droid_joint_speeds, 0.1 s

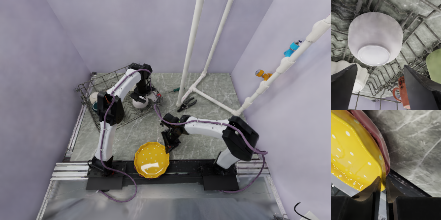R joints 54 94 52 -36 -23 34, 95 -25 53, -20 40 -90, 34 -83 -44, 7. L joints -24 133 127 -83 1 97, 432 149 109, 1 -2 -100, -86 51 -1, 71. Camera -123 6 855, 52 -2 -86, -1 -100 2

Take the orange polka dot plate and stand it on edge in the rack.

[-0.17, -0.07, 0.34, -0.43, -0.04, -0.17, 1.00, -0.02, -0.68, -0.73, 0.03, 0.36, -1.36, 0.20]
